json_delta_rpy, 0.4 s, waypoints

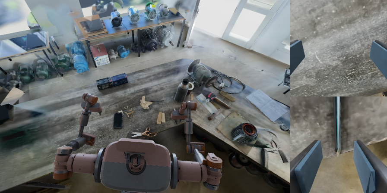R 484 -312 42, -1 0 -100, 10 -100 0, 35. L 460 417 134, 3 1 -100, 0 -100 -1, 78. Camera -128 -39 1388, 53 3 -84, 7 -100 1

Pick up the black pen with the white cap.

{"right": {"position": {"x": 2.2, "y": 0.2, "z": -32.1}, "rotation": {"roll": 0.0, "pitch": -0.2, "yaw": 0.4}, "grip": 0.35}, "left": {"position": {"x": 0.1, "y": -0.1, "z": 0.0}}}
